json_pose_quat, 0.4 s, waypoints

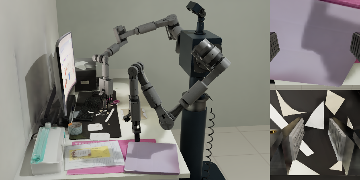R 496 -161 25, 1 0 -100, 62 -78 1, 32. L 367 435 123, -4 0 -100, 2 -100 0, 81. Camera 512 1774 851, -10 -93 -34, -99 10 0
{"right": {"position": [0.496, -0.161, 0.025], "rotation": [0.002, 0.944, 0.331, 0.003], "gripper": 0.032}, "left": {"position": [0.367, 0.435, 0.123], "rotation": [0.001, 1.000, 0.008, -0.021], "gripper": 0.081}}

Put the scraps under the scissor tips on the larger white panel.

{"right": {"position": [0.494, -0.160, 0.023], "rotation": [0.000, 0.944, 0.329, 0.007], "gripper": 0.034}}
